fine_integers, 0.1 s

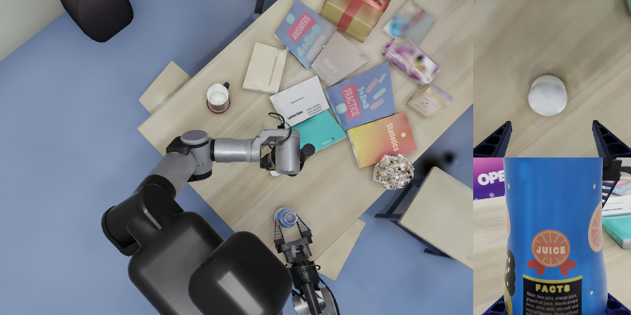R 265 -55 81, 45 89 -9, 89 -45 0, 63. L 369 85 72, 0 -1 -100, 71 -71 1, 67. Camera 154 71 1423, 10 10 -99, 72 -69 0
26533,-5528,8059,-16289,-9991,-14840,6297,36865,8500,7156,28940,12022,17,6724

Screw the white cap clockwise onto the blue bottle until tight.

26533,-5527,8061,-16288,-9990,-14841,5954,36370,8435,3905,28944,11997,-64,6692
